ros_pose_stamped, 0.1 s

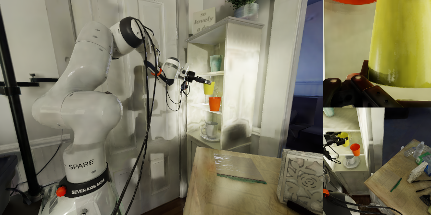R 757 132 428, 59 -73 -34, 78 62 3, 76. Camera 4 -437 452, 52 83 -20, 84 -54 -3
pose: {position: {x: 0.7574, y: 0.1323, z: 0.4279}, orientation: {x: 0.363, y: 0.732, z: -0.241, w: 0.524}}
gripper: {position: 0.0758}

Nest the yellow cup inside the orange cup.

pose: {position: {x: 0.7442, y: 0.0877, z: 0.4305}, orientation: {x: 0.327, y: 0.751, z: -0.230, w: 0.526}}
gripper: {position: 0.0353}
